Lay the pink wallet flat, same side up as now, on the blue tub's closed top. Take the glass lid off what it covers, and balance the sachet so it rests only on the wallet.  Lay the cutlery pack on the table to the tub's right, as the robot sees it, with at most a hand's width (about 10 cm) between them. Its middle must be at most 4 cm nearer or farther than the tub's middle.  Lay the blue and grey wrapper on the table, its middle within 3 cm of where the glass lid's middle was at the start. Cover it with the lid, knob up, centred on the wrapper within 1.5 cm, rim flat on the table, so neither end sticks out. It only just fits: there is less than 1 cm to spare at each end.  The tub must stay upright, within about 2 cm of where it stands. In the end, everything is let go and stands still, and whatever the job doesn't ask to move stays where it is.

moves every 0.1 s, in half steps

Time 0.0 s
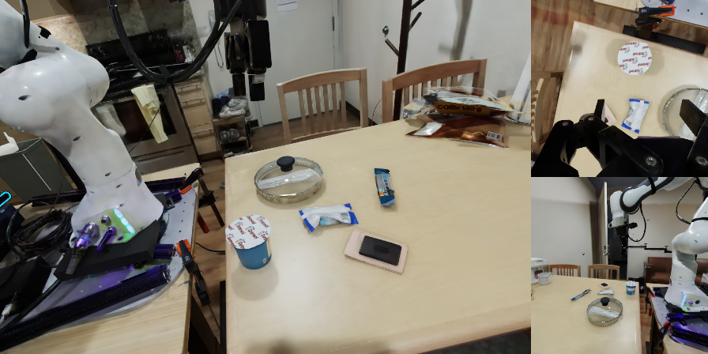C532 R487532361488597481460513591088e379435376

R518518496501508498500
R539538490501514496500
R560556485503522492500
R571568480503528492500
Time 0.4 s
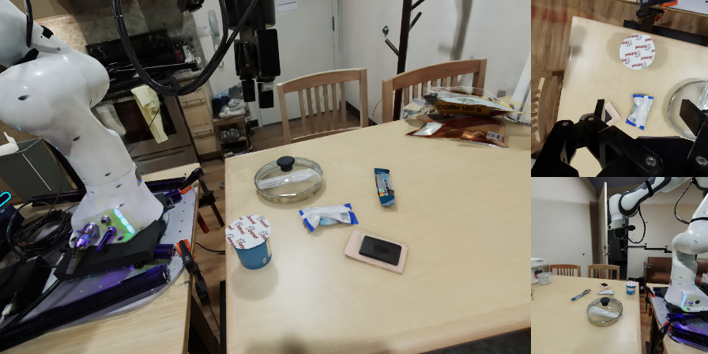C532 R491537360490598481465514593088e384434376

R577572480505530493500
R560552485503524497500
R564548486504526495500
R572548487504528495500
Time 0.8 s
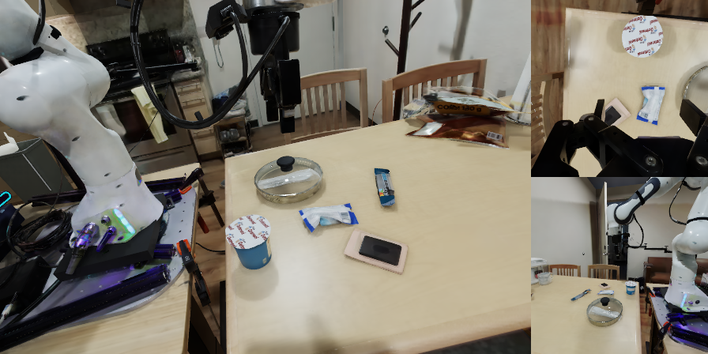C532 R499546358491598483476514596088e395433377

R579554485505530493500
R564544486506524496500
R567548483506524496500
R572552483504528495500
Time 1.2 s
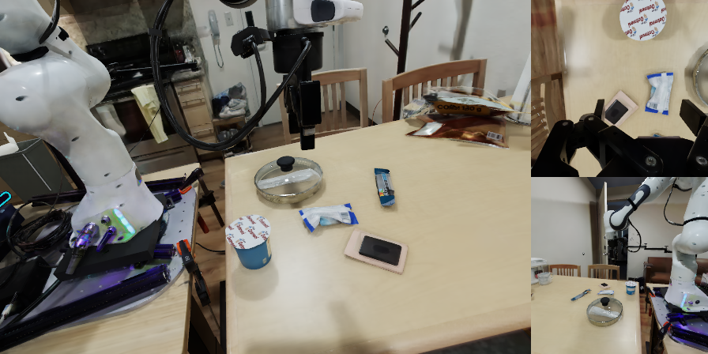C532 R507554356492599486487513598088e407434377

R581558482505530493500
R567546485504524495500
R567552485504524495500
R571554485504528495500
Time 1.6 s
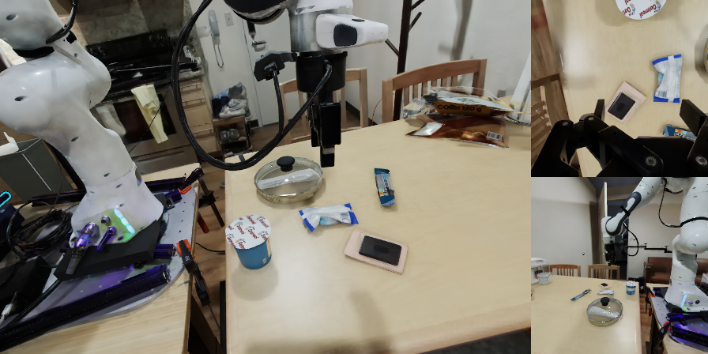C532 R515562354493599488499512599088e418436377

R578562483506530494500
R565548485504524495500
R563556484504526495500
R563564484504528495500
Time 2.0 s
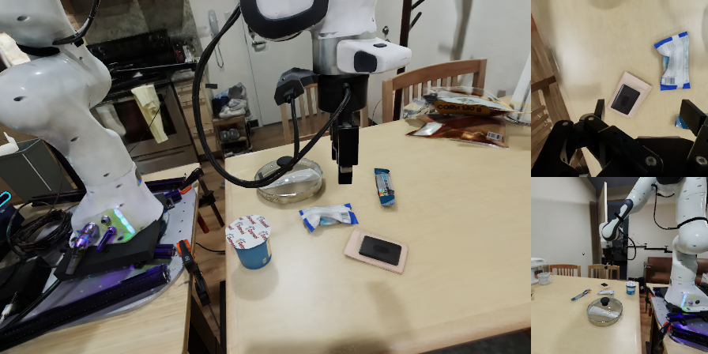C532 R523570352495599491511510599088e429440377

R567572483506532494500
R556558486504526495500
R551566486504526495500
R551572488506528496500
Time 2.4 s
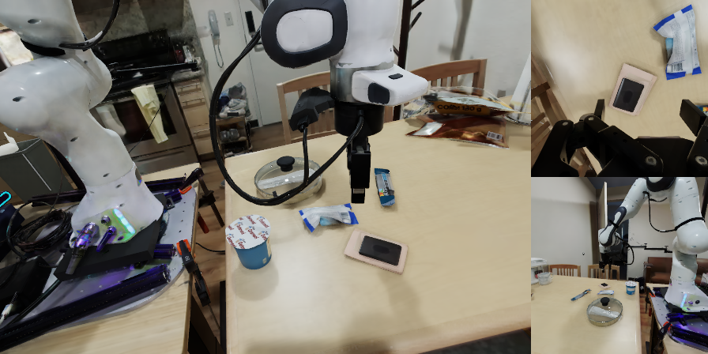C532 R529580351496600493523507597088e439444377

R553580489506532494500
R546564491506526496500
R541570493506526496500
R537570496506526496500
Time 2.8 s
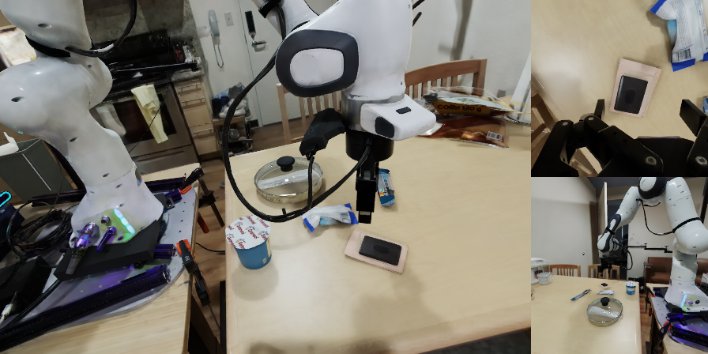C532 R533590349497600496534505594088e447450376

R535568497506526496500
R530564498506524496500
R528548499504518495500
R526540498503516497500
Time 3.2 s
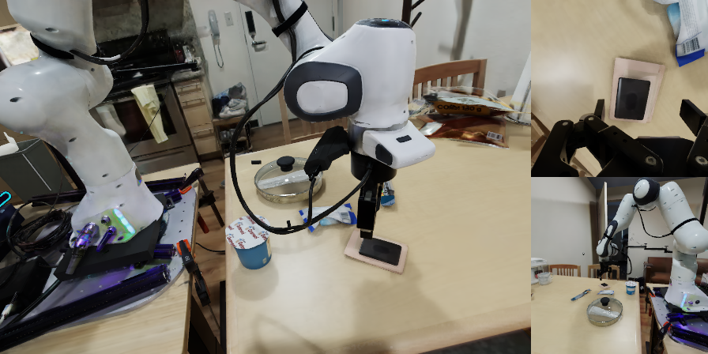C532 R535599349498600497543503590088e453455376

R523532502503514497500
R521528501503514497500
R518524502506512496500
R516522502506512496500
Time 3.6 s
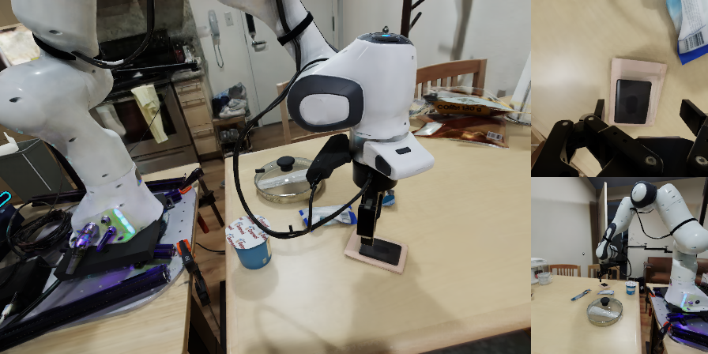C532 R536603349498600498547502588088e456458376

R517522500503512497500
R517520500503510497500
R516520502503510497500
R516514502503508497500
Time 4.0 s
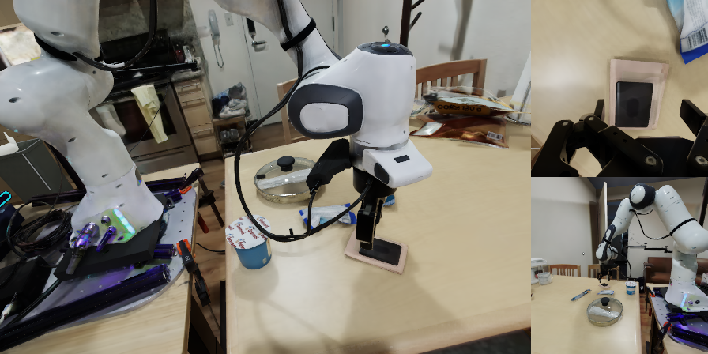C532 R536606349499600499549502587088e457459375

R515508501503508497500
R515504501503506497500
R514502503503506497500
R514502503503506497500
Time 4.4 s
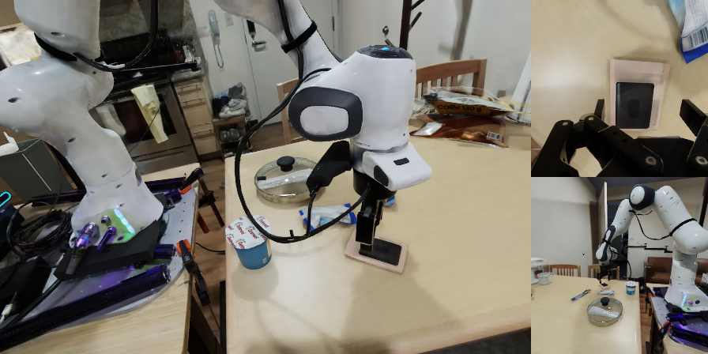C532 R536607349499600499550501587088e457460375

R514502503503504497500
R512502502
R508502501
R504502499
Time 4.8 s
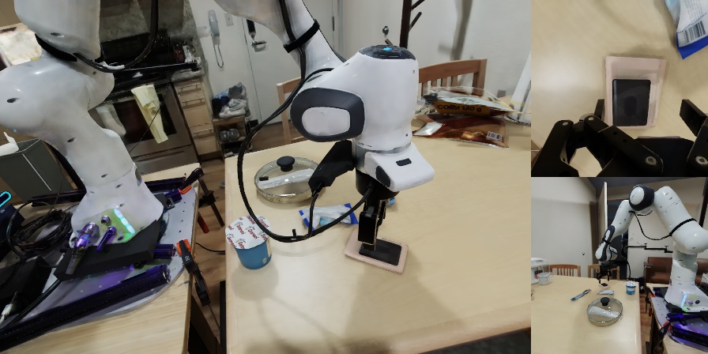C532 R538607349500600500551500586088e458460374

hold
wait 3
R497518497
R493538491
R492550493
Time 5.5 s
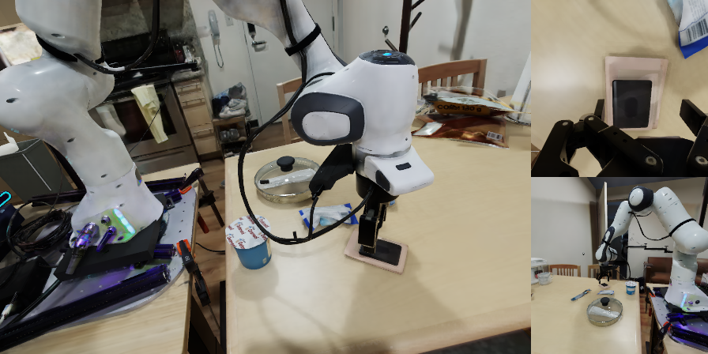C532 R537609349500600500552500585088e459462374

R494554494
R499540496
R503524499
R504512499
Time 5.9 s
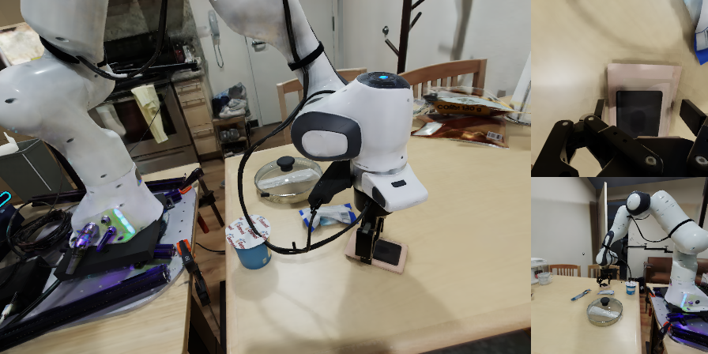C532 R537616348500600500553500585088e462465373

R504506499
R503506499
R501508498
R501510498
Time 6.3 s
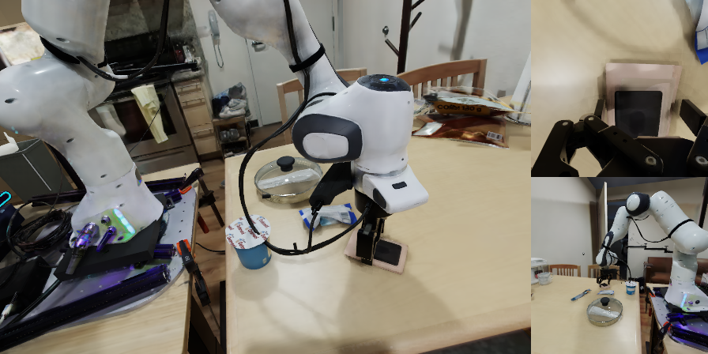C532 R537617348500600500553500585088e462466373

R501512498
R501508498
R501506498
R501502498
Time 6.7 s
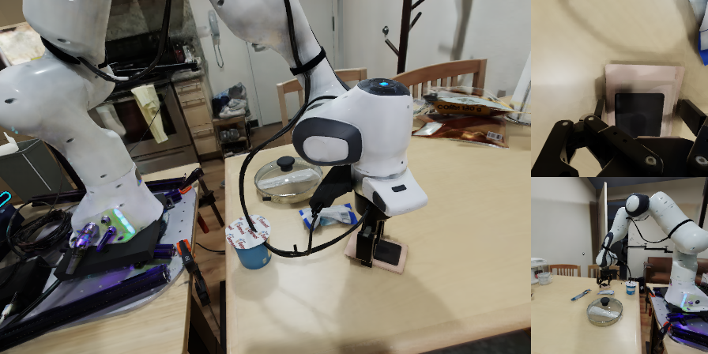C532 R537618348500600500553500585088e463467373

R501498498
R501496498500496500490
R501496498500496500490
R499496497500496500460
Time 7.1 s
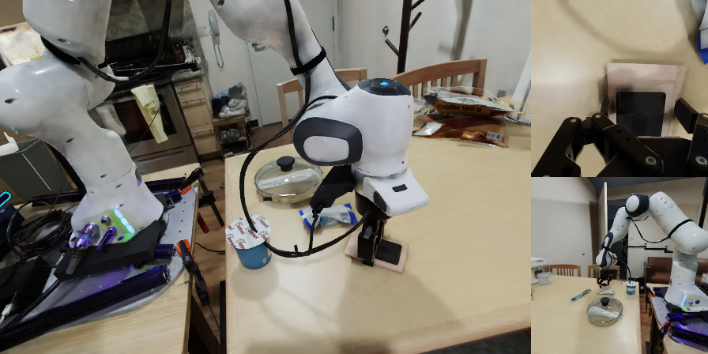C532 R537618348500600500553500585077e463467373

R499496497499496502460
R498498499499496502460
R496498499499498502460
R496498499499498502460
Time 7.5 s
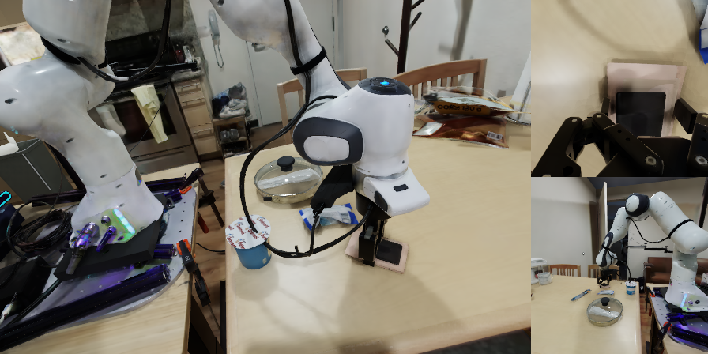C532 R537618348501600500552500586077e463467373

hold
hold
hold
hold
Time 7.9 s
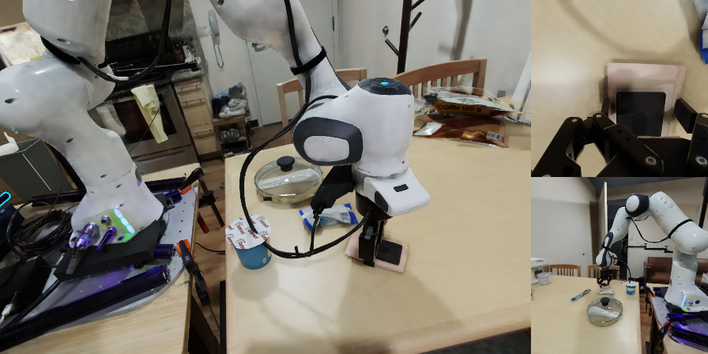C532 R537618348500600500551500586077e463467373

R497468501
R499438502
R499410502
R497390503
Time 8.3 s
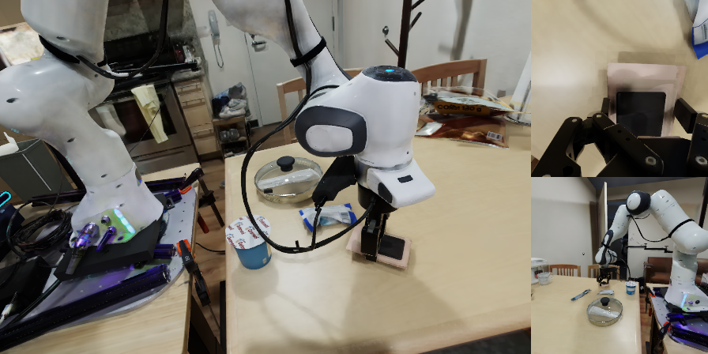C532 R538612347500600500551500586077e461464374

R492412504
R484442503
R478472503
R476492502
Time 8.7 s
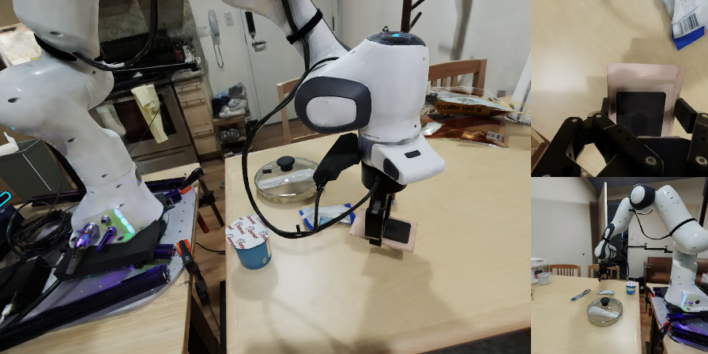C532 R539603348500600501551499586076e457459375

R478496501
R485494499
R492490497
R499490497
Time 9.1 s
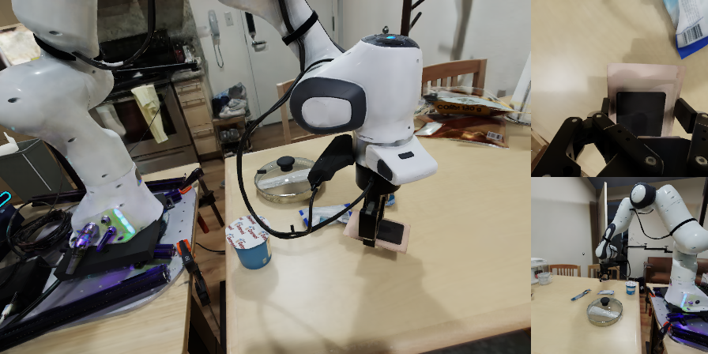C532 R537603348499600500551501586076e456458375

R503494499
R503498499
R504502499
R504504499
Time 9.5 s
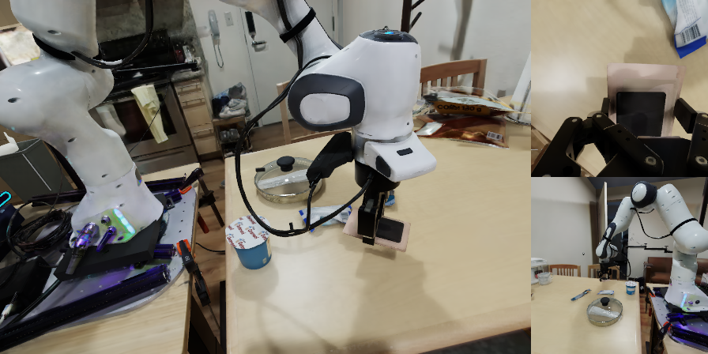C532 R537602348499600500551501586076e455457375

R504504499
R504504499
R503504499
R502504501
R502504501
R502504501
R502504501
R502504501
R502504501
R502504501
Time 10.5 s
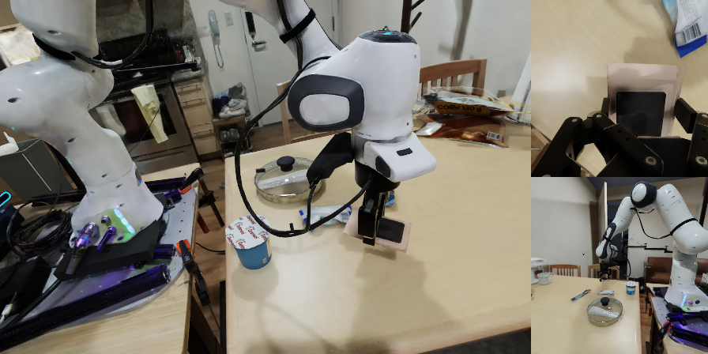C532 R537602348500600499551501586076e455457375

hold
hold
hold
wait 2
R489474500500492500490
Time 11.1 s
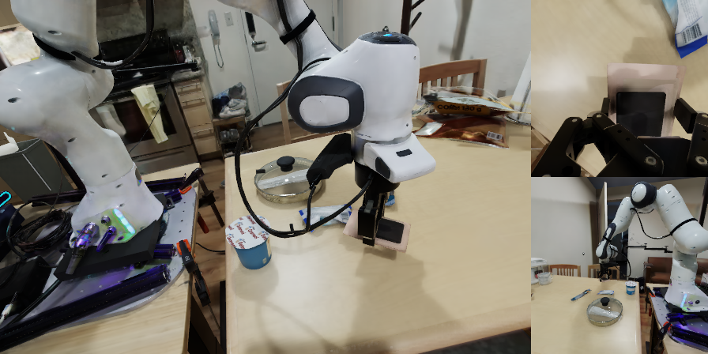C532 R537603348500600499551501586076e455457375

R477450500500486500490
R448438503502478501490
R419434508502474501490
R394434507504470501490
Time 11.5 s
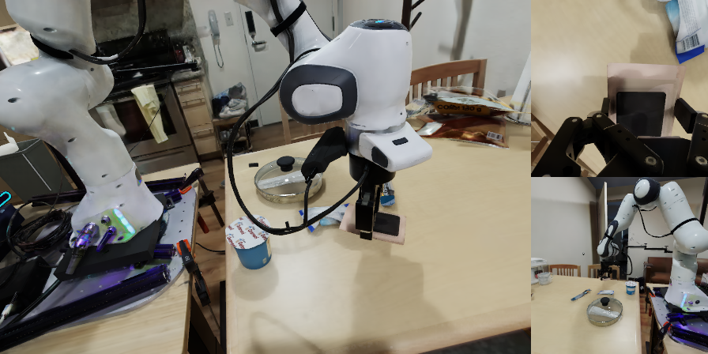C532 R533598348500600498544501590076e451453375

R404446507504476501490
R399454505502478501490
R397462504503476499490
R388468505503474499490
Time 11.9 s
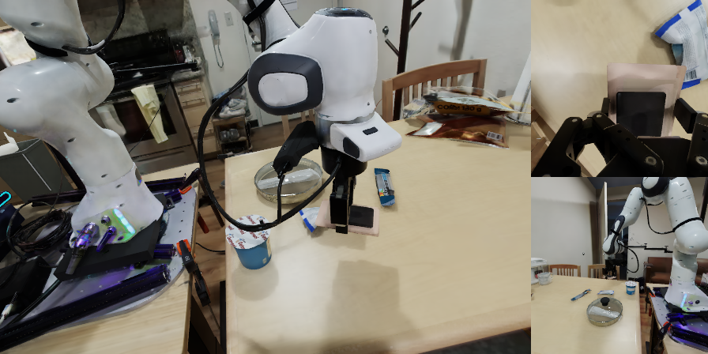C532 R521593349499600499535501594076e442447375

R405472505503478499490
R403472504501478498490
R399472505501478498490
R390472506501476498490
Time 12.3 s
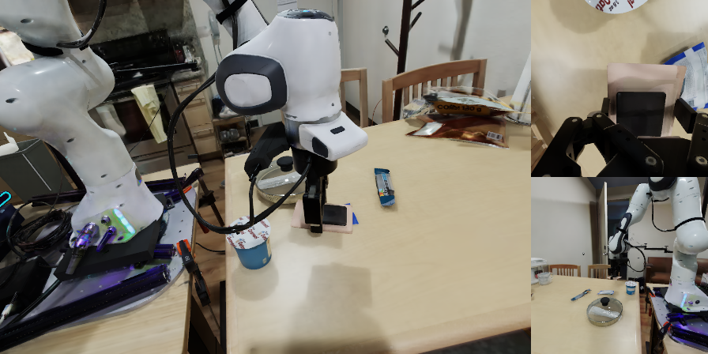C532 R509591350499600499526501597076e434442375

R406474503503480499490
R403474504503480497490
R401476504501478496490
R392476505501476496490
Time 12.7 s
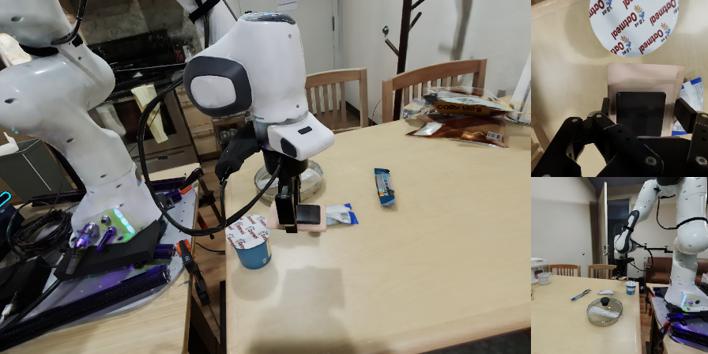C532 R497590351499600499517501599076e425438374

R409478504501480496490
R407482506501480496490
R409486506501478496490
R409492504503478497490
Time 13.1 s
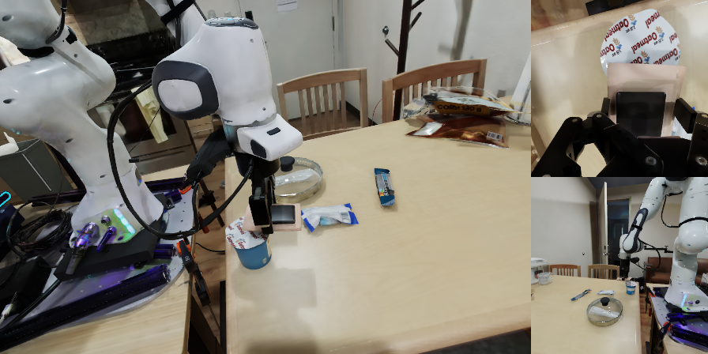C532 R485590352498600499508501600076e416436374

R416494504503480497490
R438490502501486496490
R453498501501488496490
R464506500501490496490
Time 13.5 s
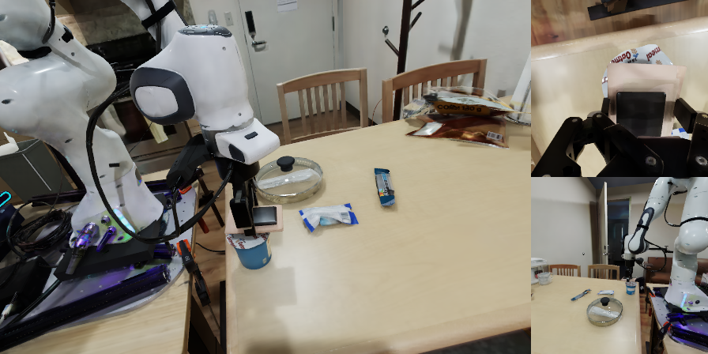C532 R477590353499600499503501600076e411434374

R468512500501492496490
R472514496501492498490
R476514496501494498490
R483516494503494499490
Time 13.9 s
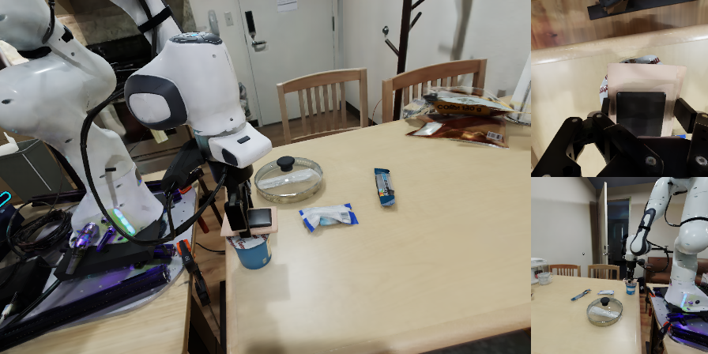C532 R474592353500600499501501600076e411434374

R487518493
R489520494
R491520497
R492516497
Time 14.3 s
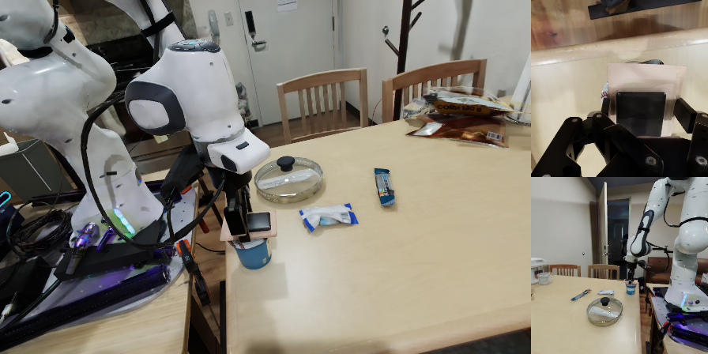C532 R473594353500600499500501600076e414435374

R494510498
R494506498
R496504499
R496502499500498500514
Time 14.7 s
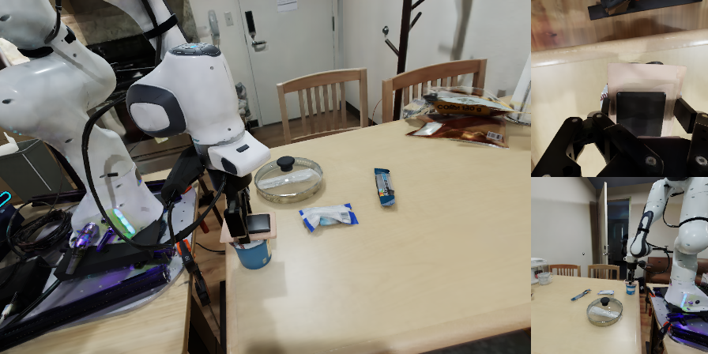C532 R473595353500600499500501600076e415435374

R496502499500498500512
R496502499500498500512
R496502499500498500506
hold
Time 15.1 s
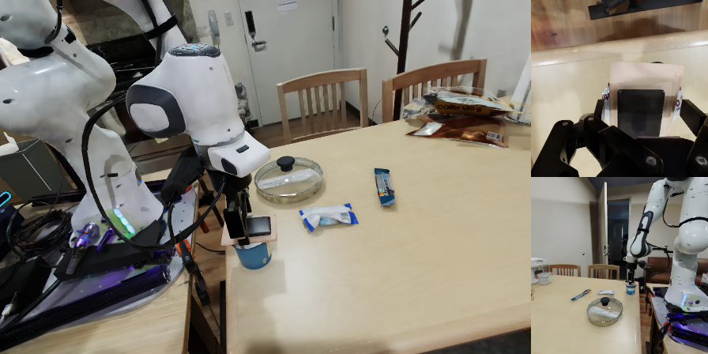C532 R473595352500600499499501600088e415435374

hold
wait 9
R505478510
R508456520
R518446546
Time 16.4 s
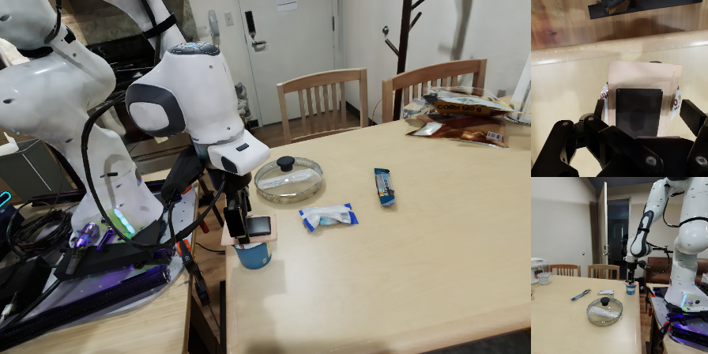C532 R473594353500600500498500600088e413435374

R524440570
R527444581500500500500
R527456588
R527466588499500502500
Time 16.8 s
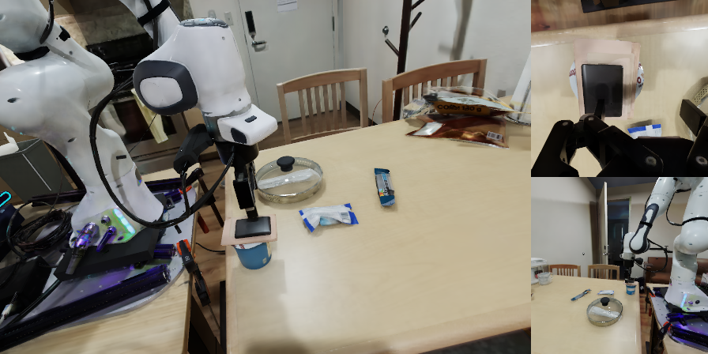C532 R478588365502600500496500600088e406434377

R525476587
R528482588501502504500
R532486590
R535488588500502506500
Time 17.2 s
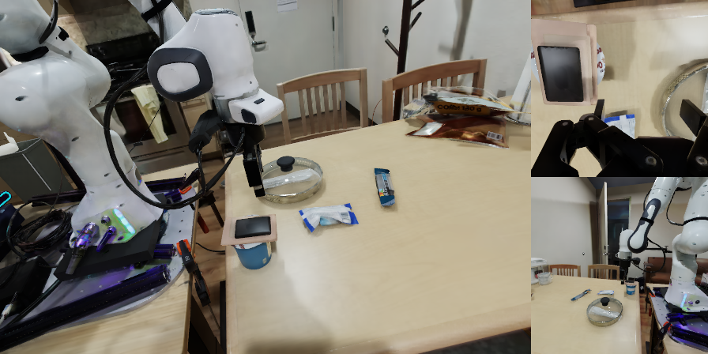C532 R482586378503600501495500600088e406434379

R537492589498502506500
R538496592498502506500
R538500590498504506500
R538504592499504508500
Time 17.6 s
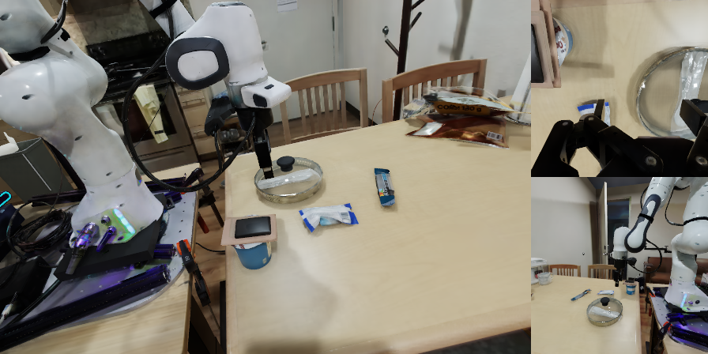C532 R487585392504600500493500600088e409434382

R538506592499504508500
R538506590499502508500
R537510587499502508500
R535514582497504508500
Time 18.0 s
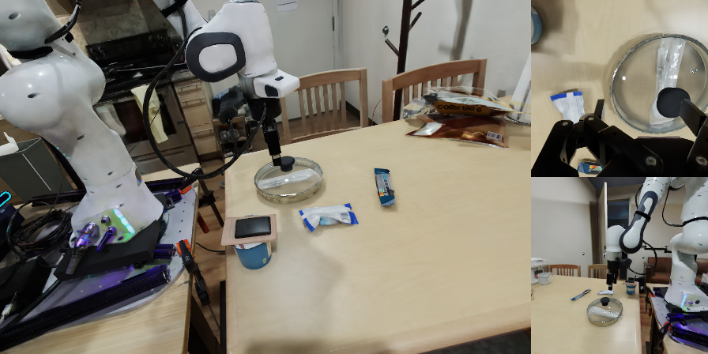C532 R492585405503600501492499600088e414435385

R530516572497504508500
R526516560497504508500
R521512543498504506500
R518514532498504506500
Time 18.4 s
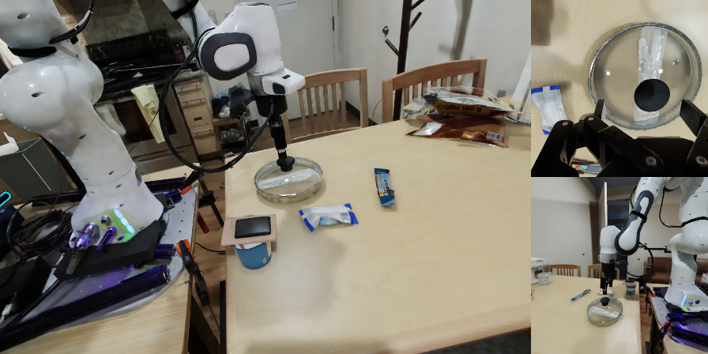C532 R495587414502600502492499600088e420437388

R515514524496504505500
R514516522496504505500
R512516521496502505500
R512516519
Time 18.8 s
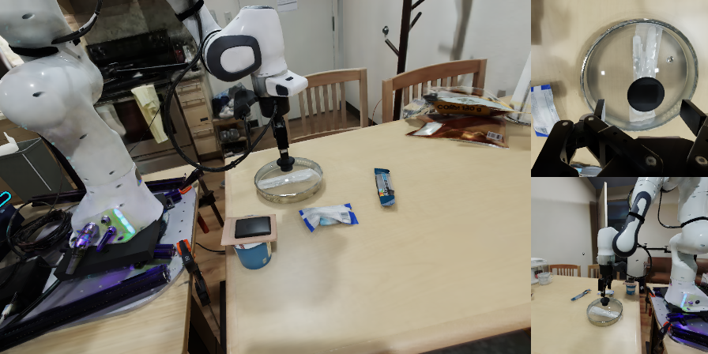C532 R496589416501600502492498600088e423438389

R513516517
R513516517
R512512513
R511508510
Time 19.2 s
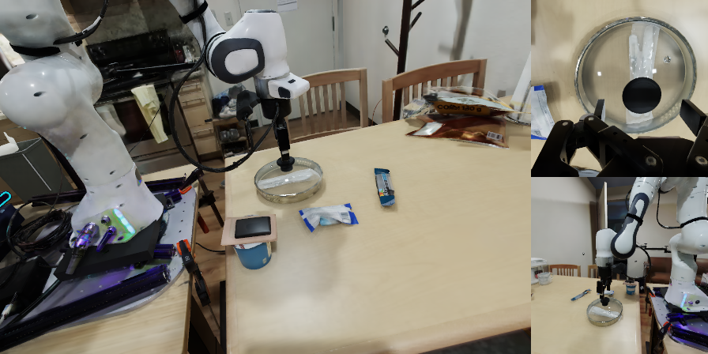C532 R497591418500600502492498600088e426439390

R511504506
R509502505
R509500503
R509500503
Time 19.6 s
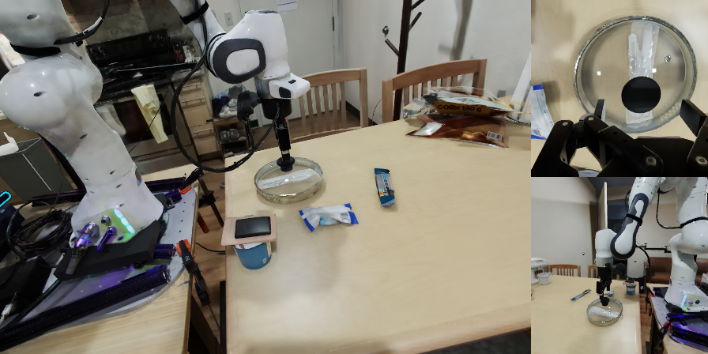C532 R497591419500600501492499600088e426439390

R508500503
R504502501
hold
hold
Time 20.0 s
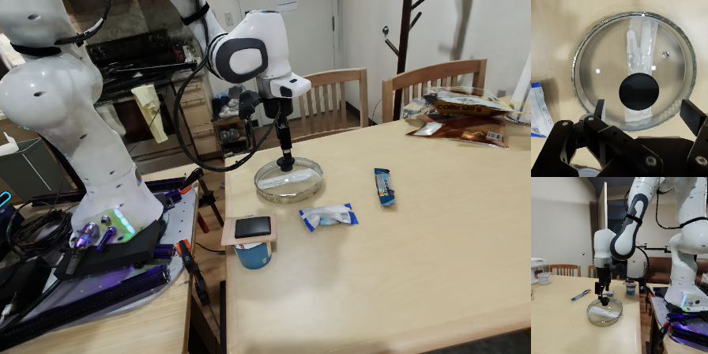C532 R498591419501600500493500600088e427439391

R499500496
R498498495
R499498497
hold
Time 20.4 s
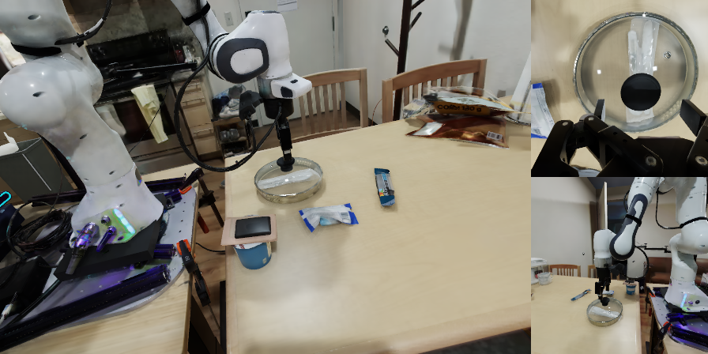C532 R498591419500600500493500600088e428440391

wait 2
R495516502
R490536505
R490548503
R496556505
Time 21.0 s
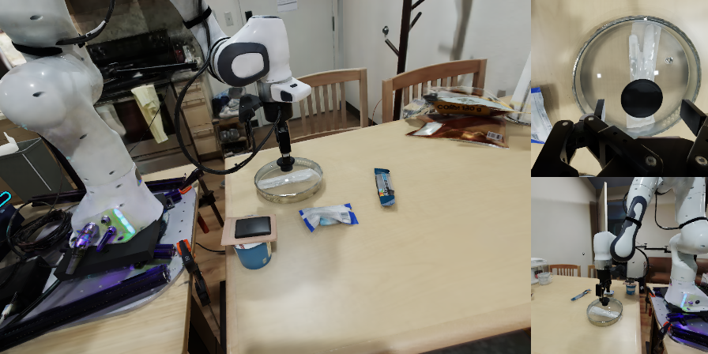C532 R497595419498600499492501600088e430441391

R500548506
R502538505
R507522505
R509512503
